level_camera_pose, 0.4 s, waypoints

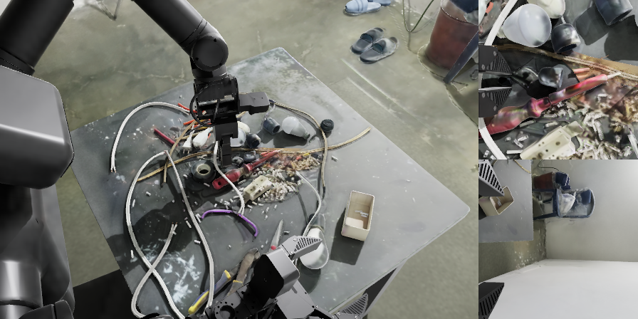R 188 665 303, 80 29 52, 54 2 -84, 108. L -31 876 700, -1 100 0, 20 0 -98, 18. Camera 897, 1 78 63, 100 -1 0
R547666326580529552554502416108 L492719425499600500520500402018

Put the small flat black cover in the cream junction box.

L493719424500600500520500402019
